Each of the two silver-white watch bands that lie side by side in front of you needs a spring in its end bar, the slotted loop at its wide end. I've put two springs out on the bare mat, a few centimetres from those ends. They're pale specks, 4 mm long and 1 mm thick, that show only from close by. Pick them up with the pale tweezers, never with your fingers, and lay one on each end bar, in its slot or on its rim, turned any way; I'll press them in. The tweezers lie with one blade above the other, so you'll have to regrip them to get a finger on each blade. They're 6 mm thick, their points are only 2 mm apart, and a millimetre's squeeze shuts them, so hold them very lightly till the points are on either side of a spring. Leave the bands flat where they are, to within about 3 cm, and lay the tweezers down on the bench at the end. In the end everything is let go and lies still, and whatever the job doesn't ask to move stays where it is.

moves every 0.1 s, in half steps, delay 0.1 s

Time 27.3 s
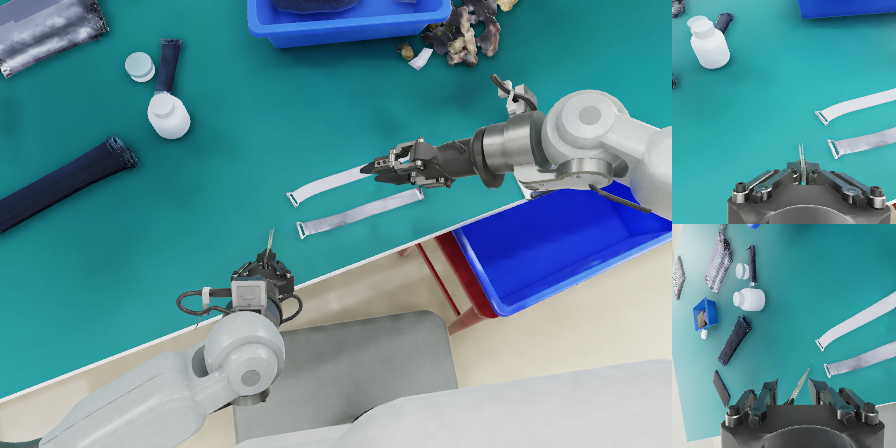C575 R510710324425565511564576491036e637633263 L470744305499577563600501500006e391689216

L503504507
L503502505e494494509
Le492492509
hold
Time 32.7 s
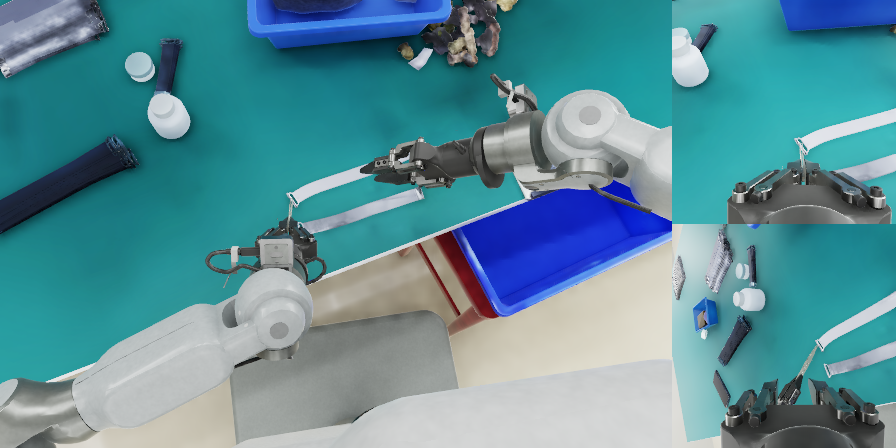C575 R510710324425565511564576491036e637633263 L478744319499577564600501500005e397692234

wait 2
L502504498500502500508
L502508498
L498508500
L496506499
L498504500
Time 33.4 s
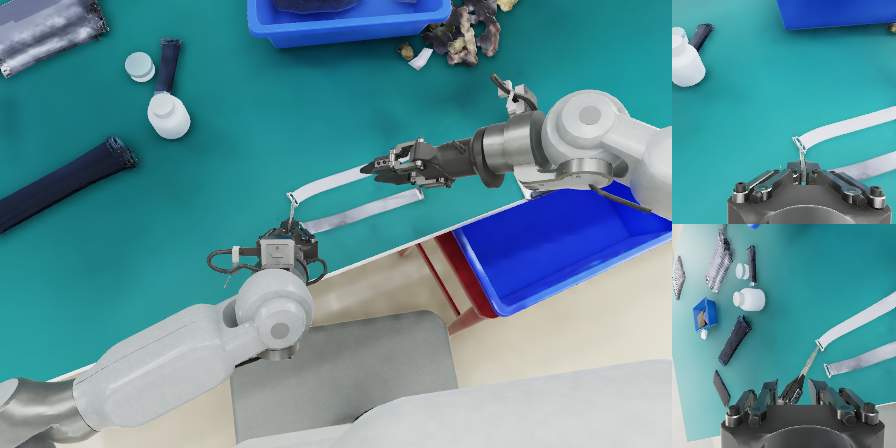C575 R510710324425565511564576491036e637633263 L479745319500577564600501499006e397692234

Le495494505
Le495494505
hold
hold
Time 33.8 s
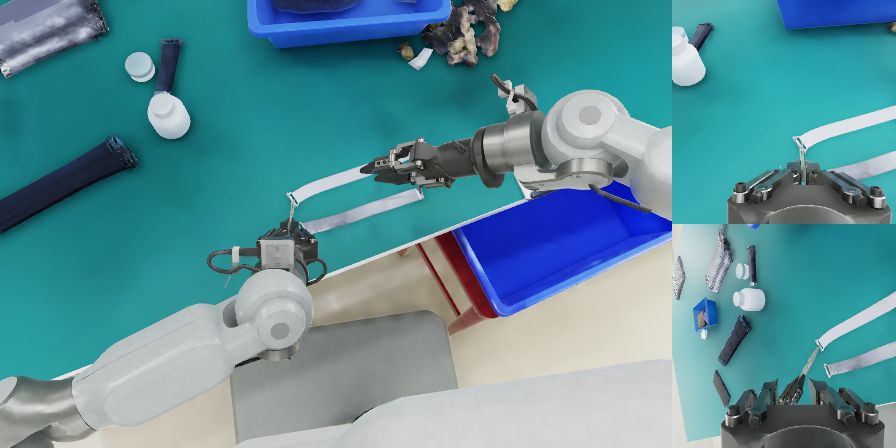C575 R510710324425565511564576491036e637633263 L479745318500577564600501499006e397691235

L498500500500498500509
hold
hold
hold
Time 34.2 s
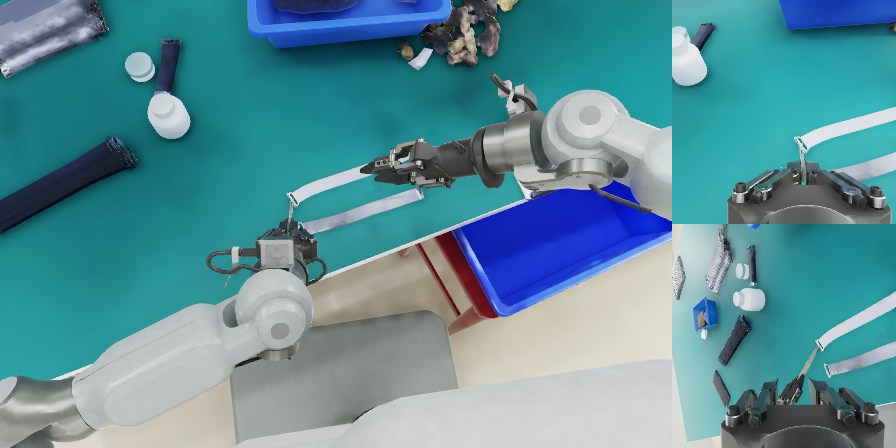C575 R510710324425565511564576491036e637633263 L479745319499577564600501500006e397691235

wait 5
L502496500
L500494500
L502486500
L502478500
L502482502
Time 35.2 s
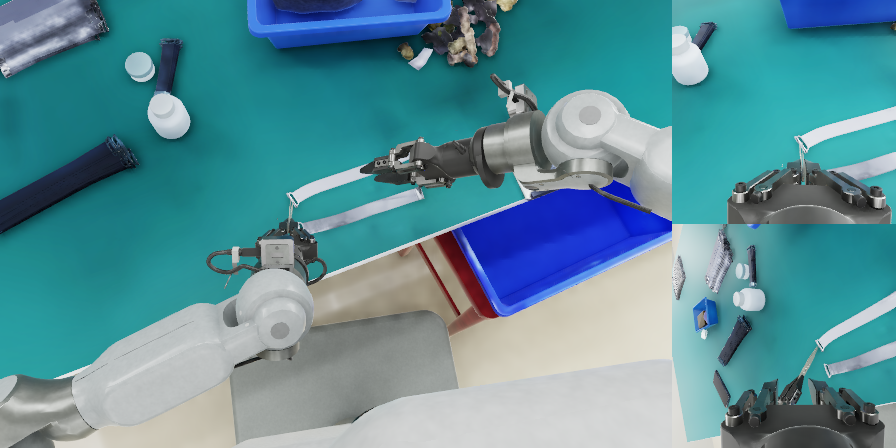C575 R510710324425565511564576491036e637633263 L478744318499578563600501501006e397691235

L502490502e493492505
Le493492505
hold
hold
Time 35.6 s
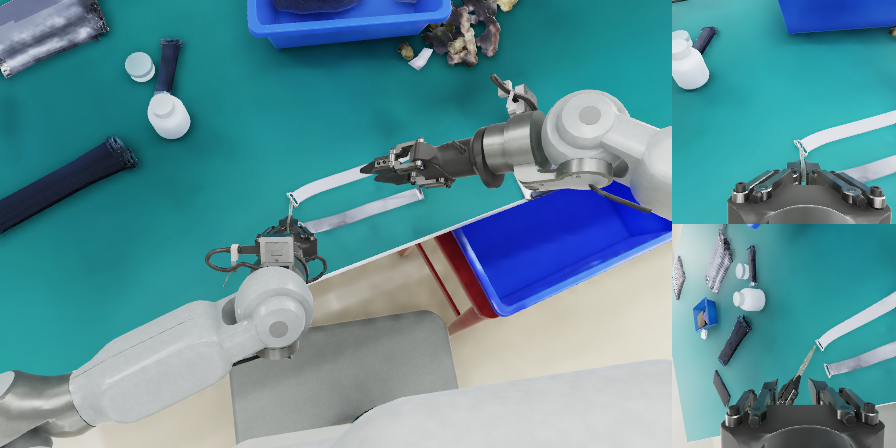C575 R510710324425565511564576491036e637633263 L479743319499577564600501500006e396690236

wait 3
L485500479500506500500
L476500463500510500500
L474502459498508500500
L487500469498506498500
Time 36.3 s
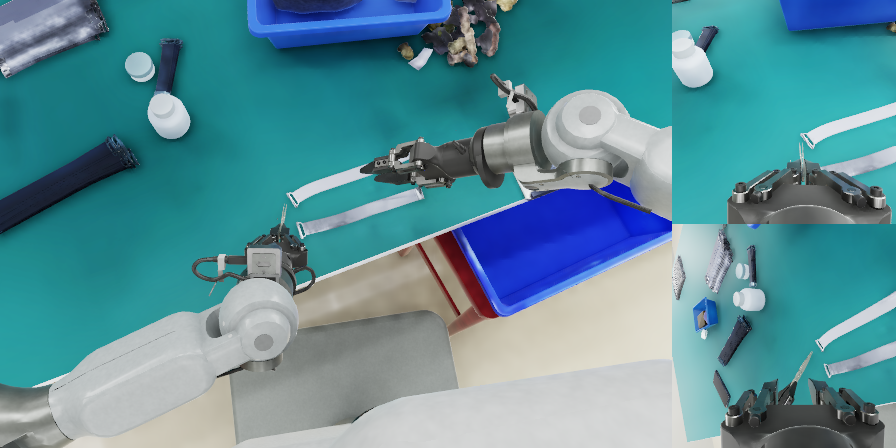C575 R510710324425565511564576491036e637633263 L475742314502577564600501496006e391686232

L488502478500506500500
L489506480
L489506480500504500500
L492504485e481480493
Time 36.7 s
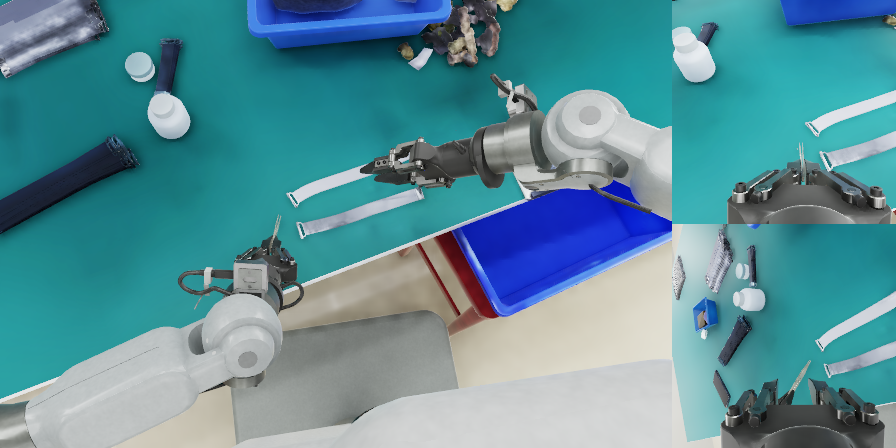C575 R510710324425565511564576491036e637633263 L472743310504577563600501493006e386682228

L494504487498504500500
L495502491
L493502491
L495502491500502500500
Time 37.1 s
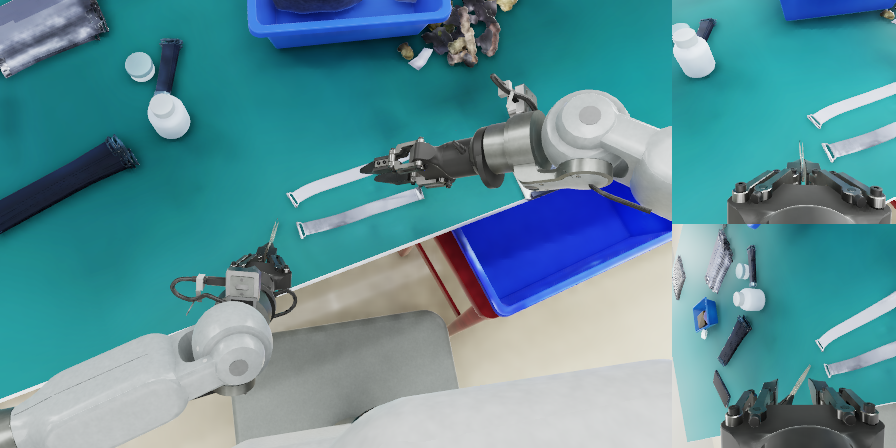C575 R510710324425565511564576491036e637633263 L470744308505578563600500491006e383679227

L498502489
L497502493
L501502496
hold
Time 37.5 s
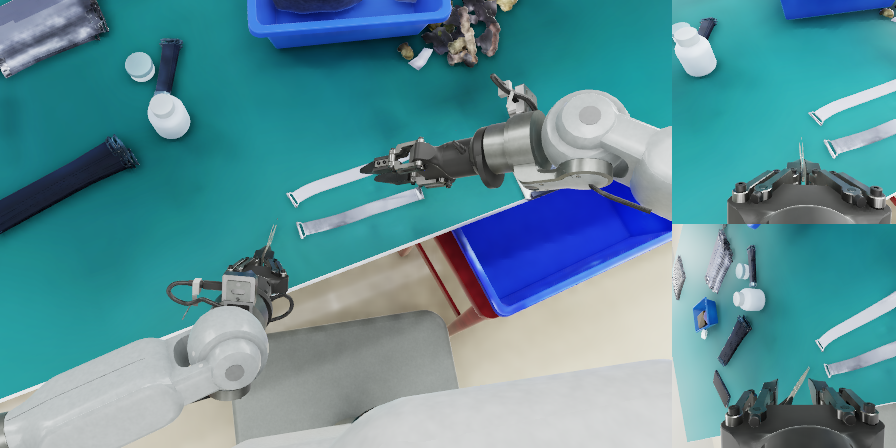C575 R510710324425565511564576491036e637633263 L470744306506578563600501490006e382678226

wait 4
L501502504
L502502511
L502504513
L500504514
L500506512
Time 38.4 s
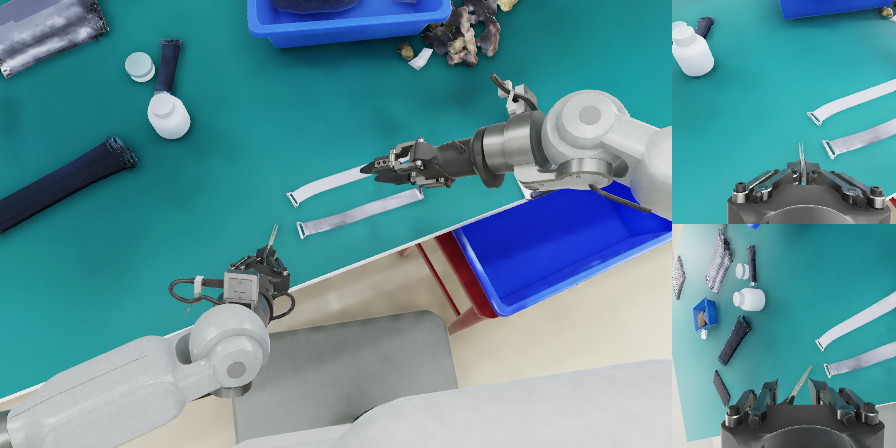C575 R510710324425565511564576491036e637633263 L470745307506578563599500490006e383678226

L500504510
L498504510
L499502508
L497500506
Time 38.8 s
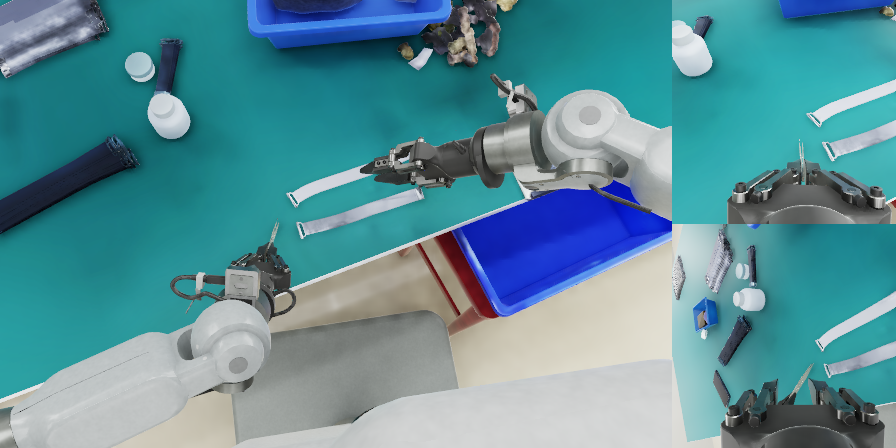C575 R510710324425565511564576491036e637633263 L471746308506578562599500490006e383679227

L499498504
L499498504
L499498504
L499498504
L497500504
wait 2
L499500504
L499500508
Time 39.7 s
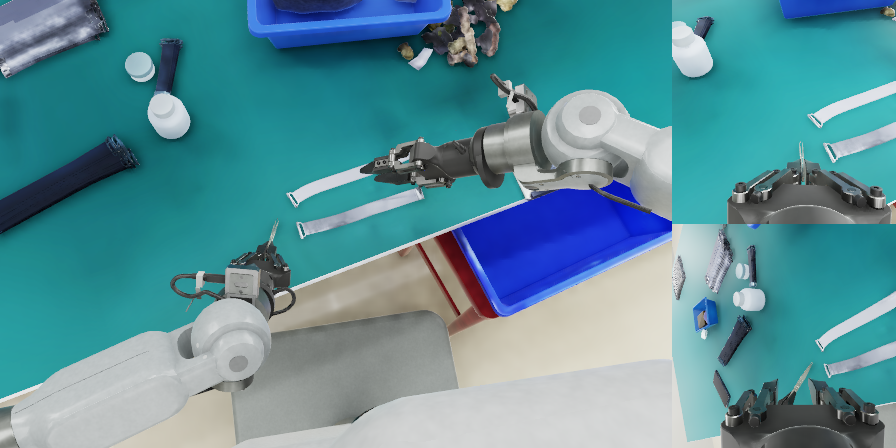C575 R510710324425565511564576491036e637633263 L470746309506578563599500490006e383679227

L499502506
hold
L502504500
L502504500
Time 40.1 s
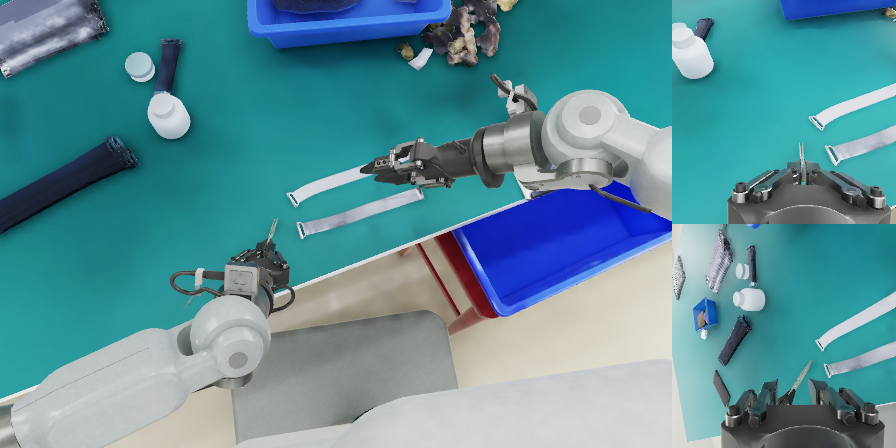C575 R510710324425565511564576491036e637633263 L470746310506578563599500490006e384679228

L502504500
L500504500e495492507
Le495492507
hold
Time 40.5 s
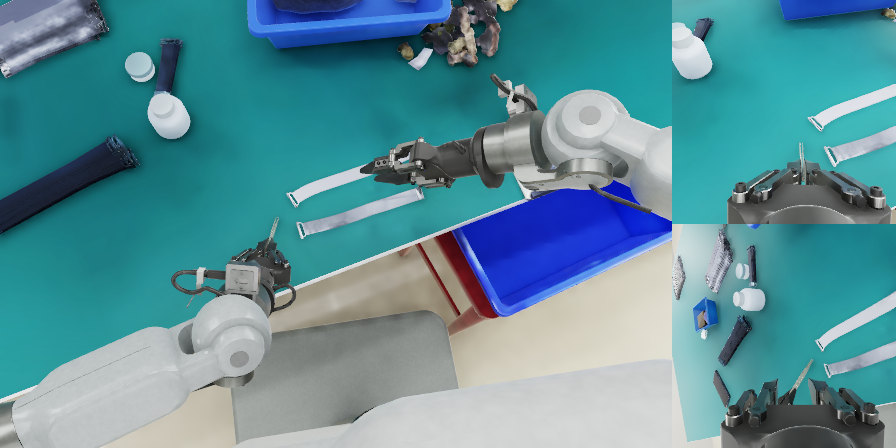C575 R510710324425565511564576491036e637633263 L470746310506577563599500490006e384679228

L501504496
L500502498
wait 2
L500496500
L500490502
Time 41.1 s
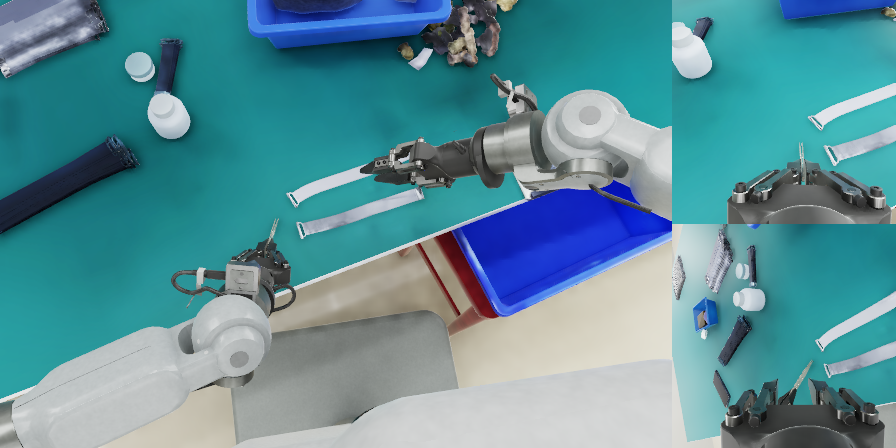C575 R510710324425565511564576491036e637633263 L470746310506578563599500490006e383678229

L501488496
L502490490
L502492486
L502496486
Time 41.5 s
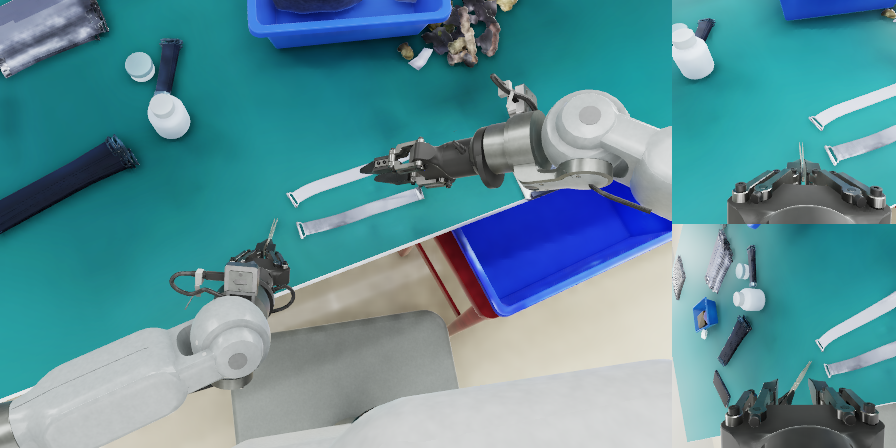C575 R510710324425565511564576491036e637633263 L470745309506578563600501490006e383678228

L504496490
L502500498
L502504502
L501506504
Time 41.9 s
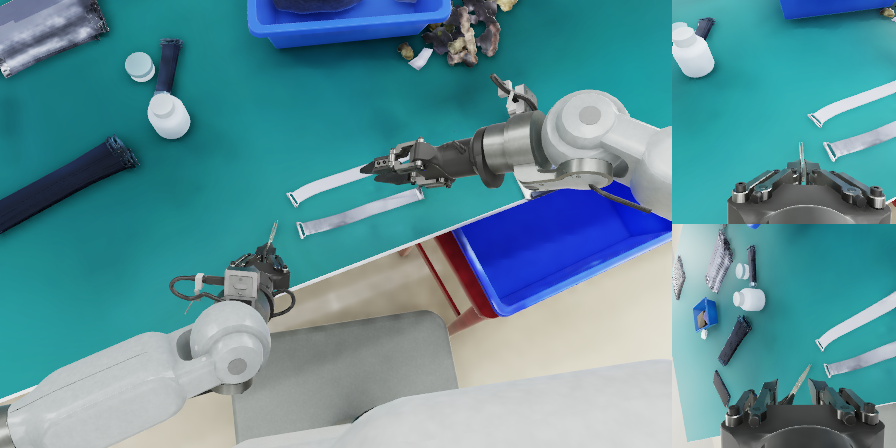C575 R510710324425565511564576491036e637633263 L470745308506578563599500490006e383678228

L503504505
L504502503
hold
hold
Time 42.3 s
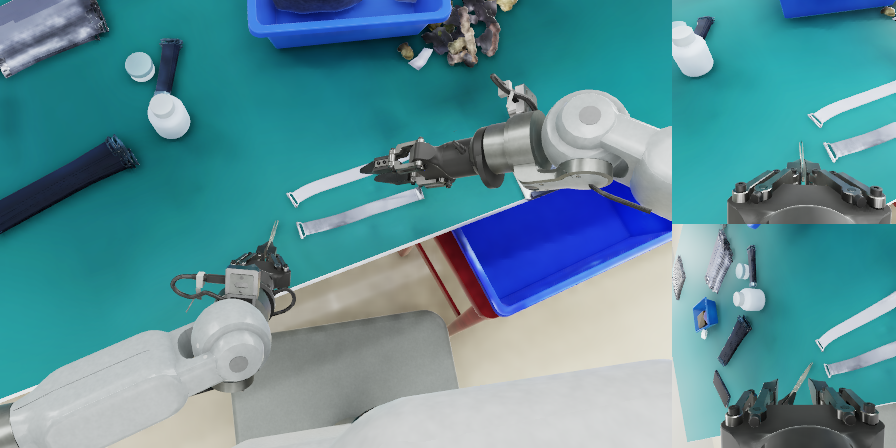C575 R510710324425565511564576491036e637633263 L470746309506578563599500490006e383678228

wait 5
L500500502
L500502502
L500502502
L500502502
L500504502
L500504502
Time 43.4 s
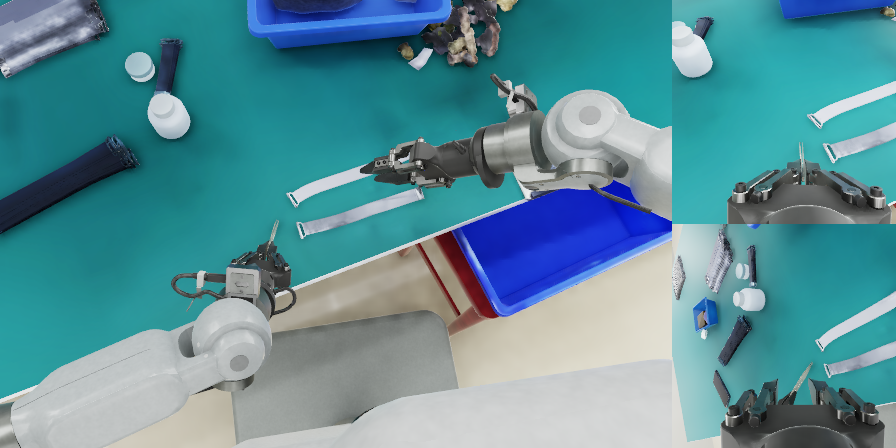C575 R510710324425565511564576491036e637633263 L471746309506578563599500490006e383678228

hold
L500502500
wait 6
L500502500
hold
L500502500
L500502500
hold
hold
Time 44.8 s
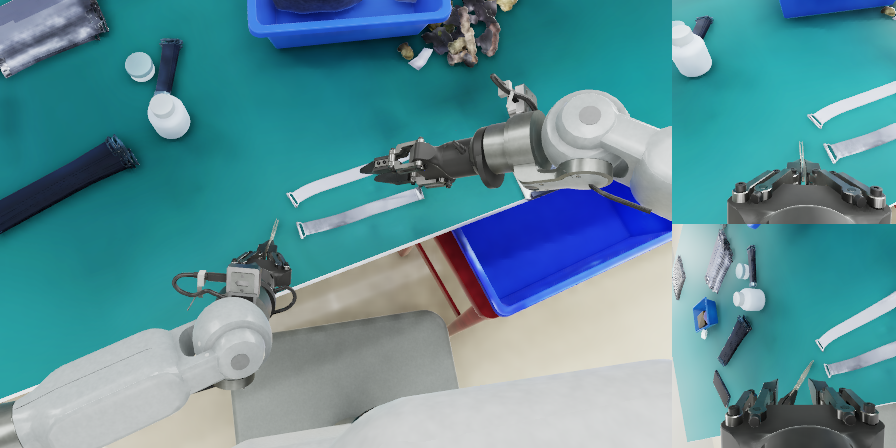C575 R510710324425565511564576491036e637633263 L471747309506578563599500490006e383678228

hold
hold
L500502498
hold
L498500498
L499500496
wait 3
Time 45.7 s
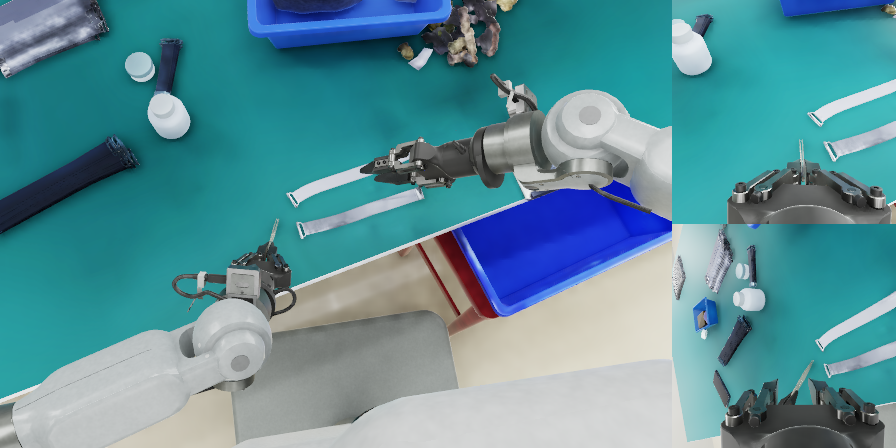C575 R510710324425565511564576491036e637633263 L470747309506578563599500490006e383678228

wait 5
L500500498
L501500496
hold
hold
hold
hold
L500496500
L500492500
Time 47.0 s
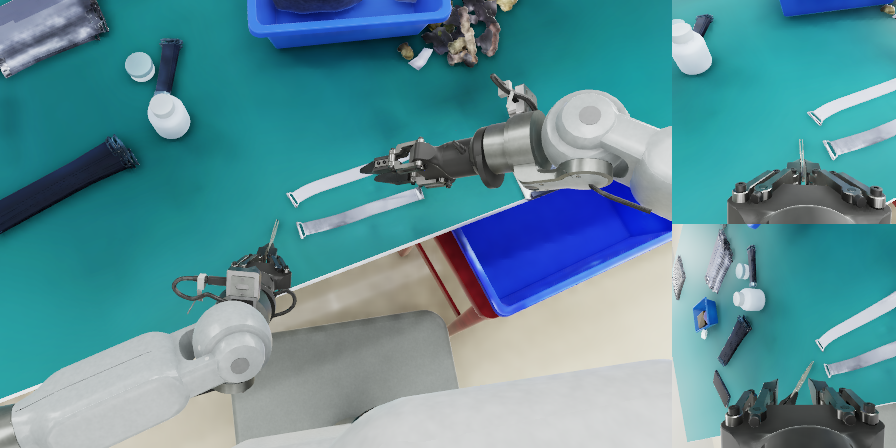C575 R510710324425565511564576491036e637633263 L471747308506578563599500490006e383678228

L501492496
L499492494
L497494491
L499496494
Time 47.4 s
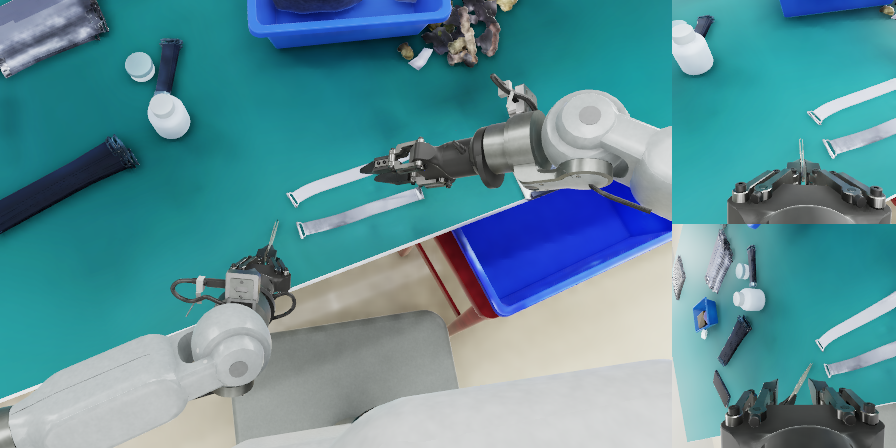C575 R510710324425565511564576491036e637633263 L470746307506578563599500490006e383678227

L500502500
L501506504
L501506506
L501506506
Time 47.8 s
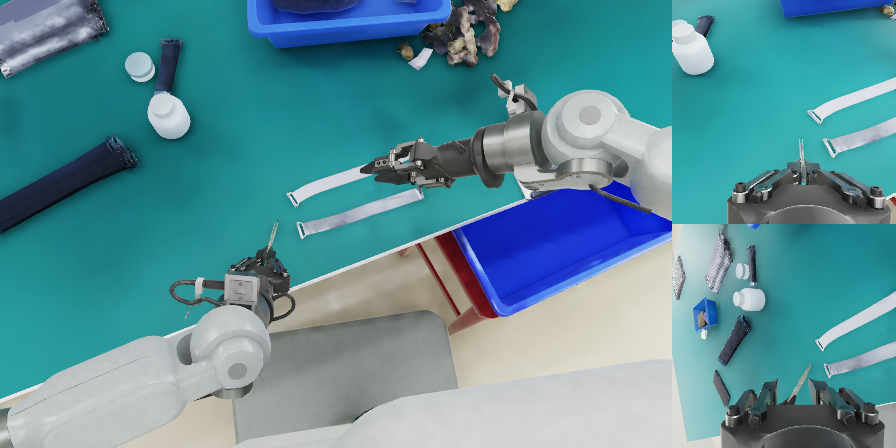C575 R510710324425565511564576491036e637633263 L470746307506578563599500490006e383678227

L501504504
L499502504
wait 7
L502500502
L501500504
L500502502
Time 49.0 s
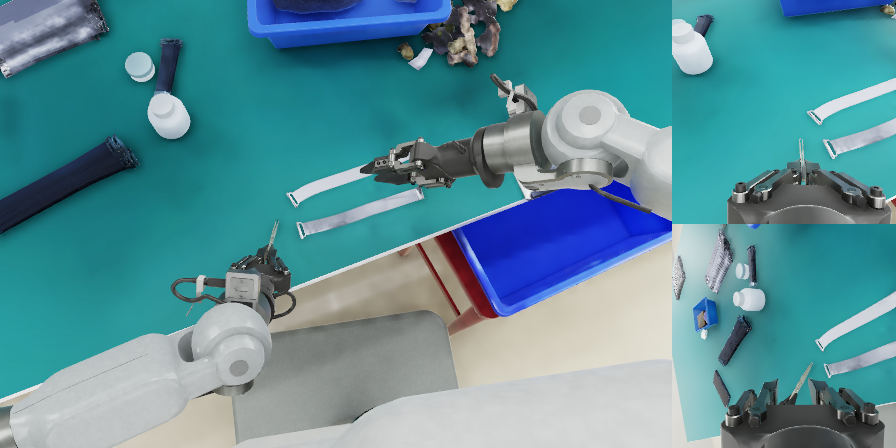C575 R510710324425565511564576491036e637633263 L470746308506578563599500490006e383678228

L500502502
L500504502
L500504502
hold
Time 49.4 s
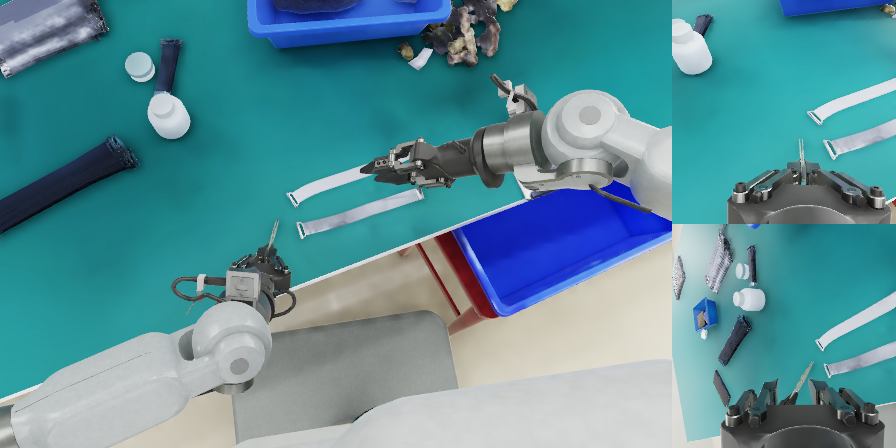C575 R510710324425565511564576491036e637633263 L470747308506578563599500490006e383678228

L500502500
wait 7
L500502500
hold
L500502500
hold
hold
hold
hold
L500502500500502500490
hold
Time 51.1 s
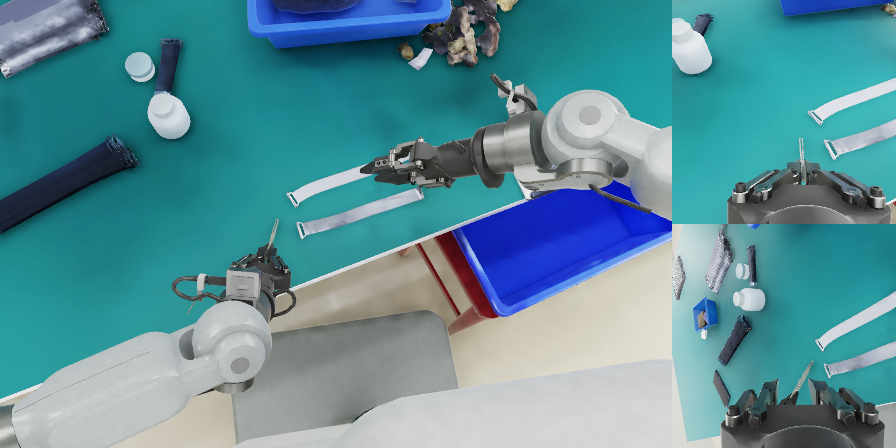C575 R510710324425565511564576491036e637633263 L471747308506578563599500490006e383678228

hold
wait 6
L500494498
L500490498
L513488496
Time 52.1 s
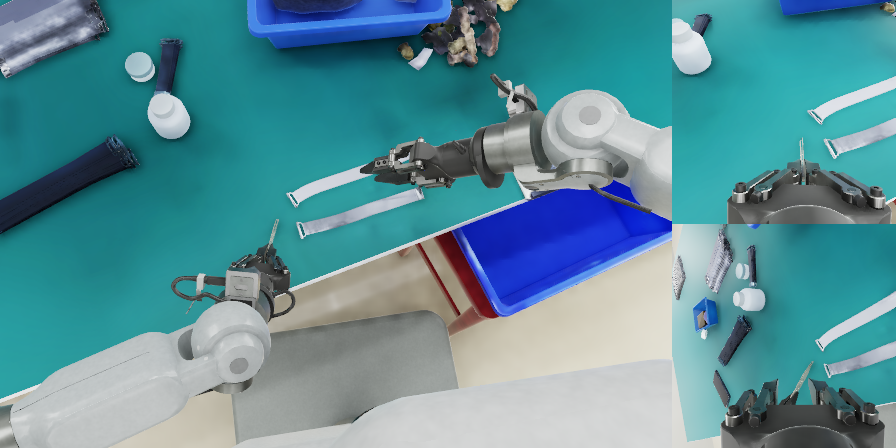C575 R510710324425565511564576491036e637633263 L470747308506578562599501489005e383678228

L525486496
L536486492
L536490490
L535494488
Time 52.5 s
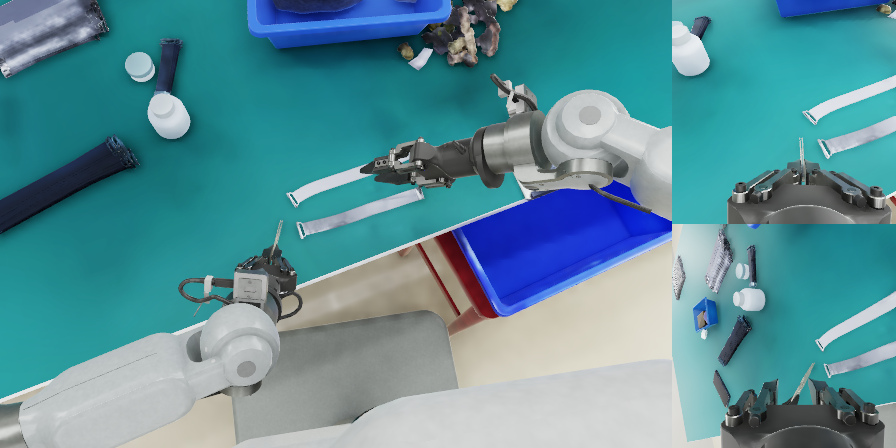C575 R510710324425565511564576491036e637633263 L473746307505578563599501490005e385680229

L528494491
L524494492
L519494495
L519496497
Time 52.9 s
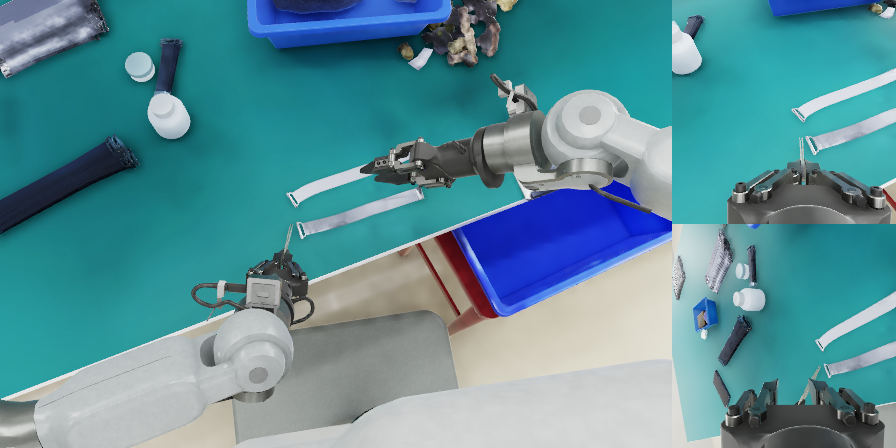C575 R510710324425565511564576491036e637633263 L477746305506578562599501489005e388683230

L517496497
L517498495
L517498495
L517498497
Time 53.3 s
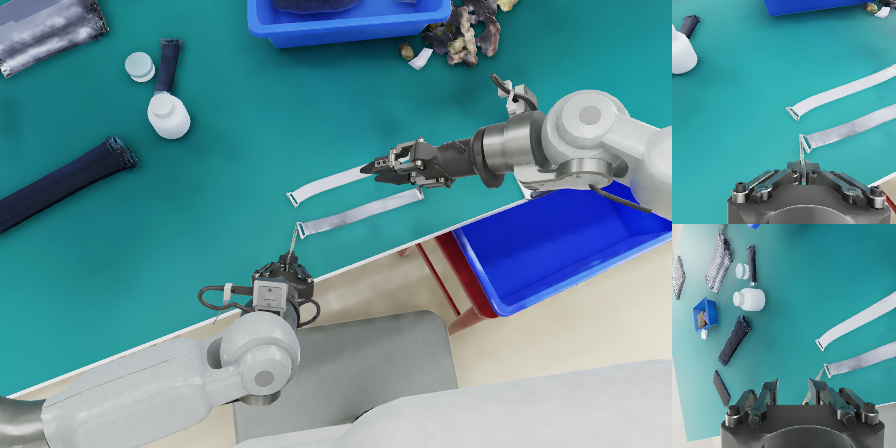C575 R510710324425565511564576491036e637633263 L479746304506578562599501489005e389685231

L510498500
L506498501
L506496501
L506496501
L506496501
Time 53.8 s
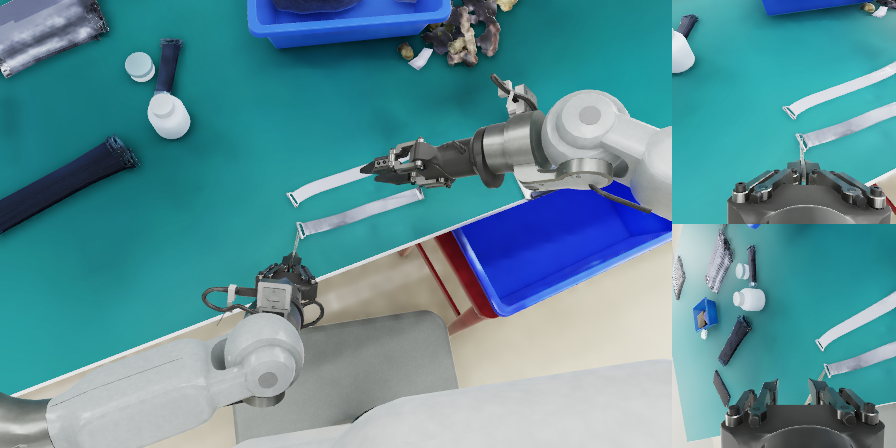C575 R510710324425565511564576491036e637633263 L480746304506578562599501489005e390685231

L504498501
L504498501
hold
hold
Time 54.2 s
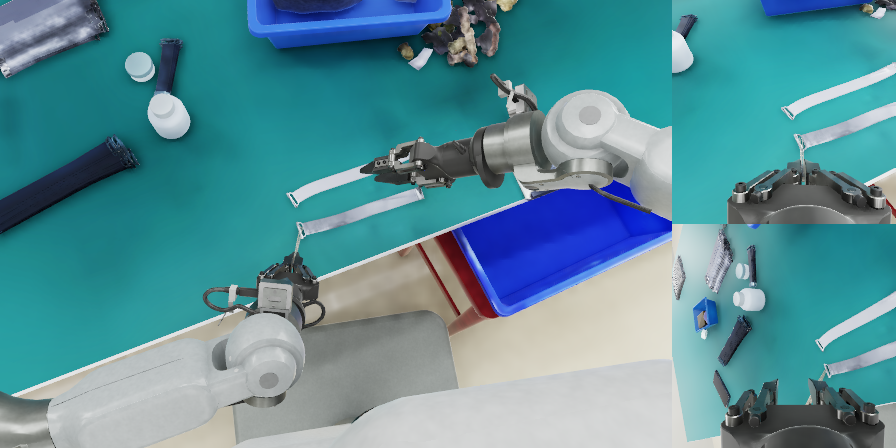C575 R510710324425565511564576491036e637633263 L481746304507578563599501489005e390686231

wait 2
L500502500500500500508
L500506500
L500508500
L498508500
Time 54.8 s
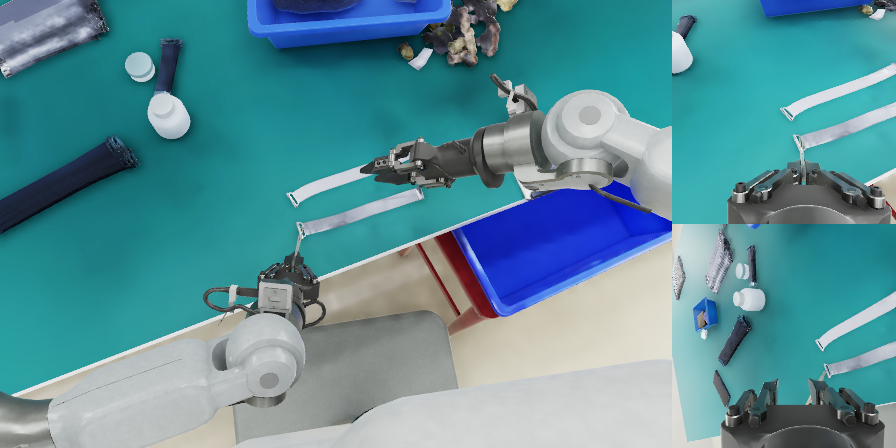C575 R510710324425565511564576491036e637633263 L481746304507578563599500489006e390686231

L498506498
L498504498
L498504498
hold
hold
L498502500500500500509
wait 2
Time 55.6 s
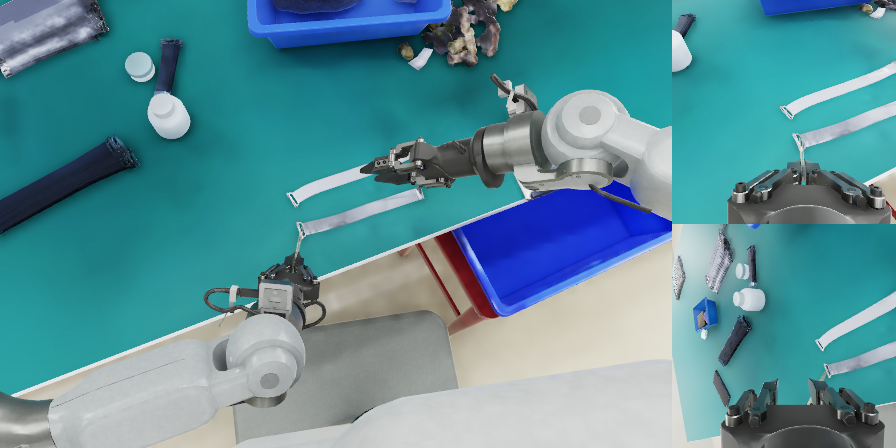C575 R510710324425565511564576491036e637633263 L481746304507578563599500489006e390686231

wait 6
L500498500
L500494500
L500486500
L502478500
L503480505
